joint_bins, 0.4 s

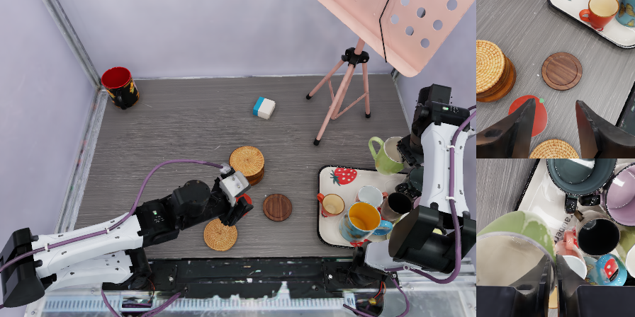R joints -20 80 80 -73 19 48, 247 -420 195, 16 -40 -90, -94 -35 -1, 6. L joints -65 55 35 -1 -5 0, 154 8 184, 47 -80 -36, -87 -50 -2, 42. Camera -172 10 951, 50 2 -86, -1 -100 -2

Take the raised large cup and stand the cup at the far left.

128 128 128 128 128 129 0 127 129 129 127 128 128 125
